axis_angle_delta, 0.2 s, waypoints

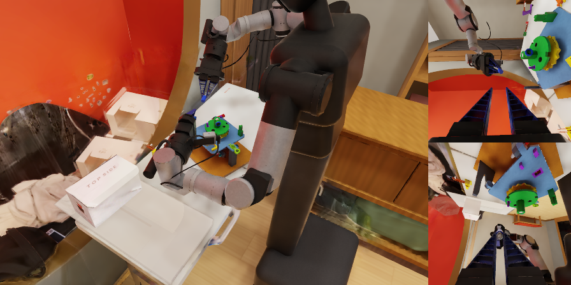R 385 12 261, -17 72 -67, -94 -32 -10, 15. L 349 132 263, 26 -97 -1, 0 1 -100, 33. Camera -172 843 942, 38 -62 -68, -85 -53 0

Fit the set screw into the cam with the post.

right position: -1.6 5.0 0.5; rotation: 0.73 0.66 -0.21 12.2; gripper: 0.0
left position: 0.0 0.0 0.0; rotation: 0.03 -0.99 0.16 0.2; gripper: 3.2
